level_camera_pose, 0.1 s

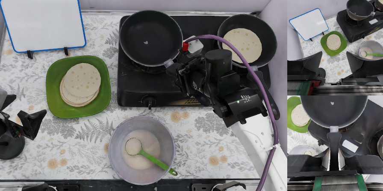R 142 635 229, -41 70 59, 85 5 53, 30. L -287 556 123, 37 43 82, 91 0 -41, 92. Camera 852, 3 96 26, 100 -3 0
R536659307459570559585505553030 L428639281537543582591500459092

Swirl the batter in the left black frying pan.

R536661310461568562585502552000
